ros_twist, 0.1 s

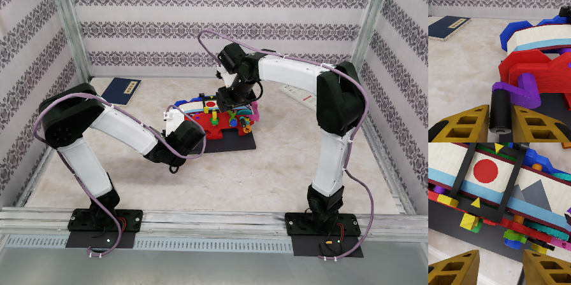R 323 -45 169, 43 23 -87, 47 -88 0, 34. L 267 129 103, 93 14 -35, 14 -99 -3, 16. Camera -534 -14 820, 73 2 -69, 2 -100 0

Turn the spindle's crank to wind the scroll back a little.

right_twist: {linear: {x: 0.000, y: 0.000, z: 0.000}, angular: {x: 0.00, y: 0.00, z: 0.00}}
right_gripper: {position: 0.034}
left_twist: {linear: {x: 0.002, y: -0.001, z: -0.003}, angular: {x: 0.00, y: 0.00, z: 0.00}}
left_gripper: {position: 0.010}
